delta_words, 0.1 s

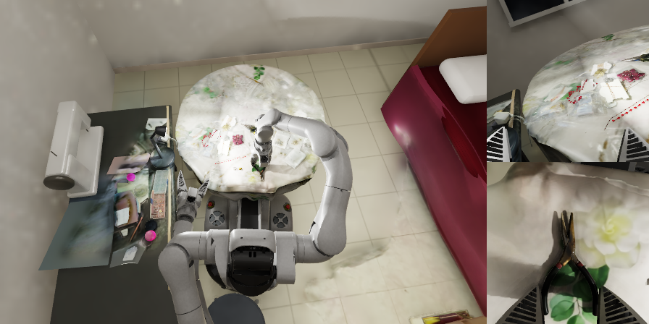R 87 1282 653, 0 100 0, -100 0 -8, 61. L -226 1178 535, 2 35 94, 94 31 -14, 119. Camera 1300, 0 89 46, 100 0 0

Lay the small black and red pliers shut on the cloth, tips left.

R right 0 tipaway 0 close 10
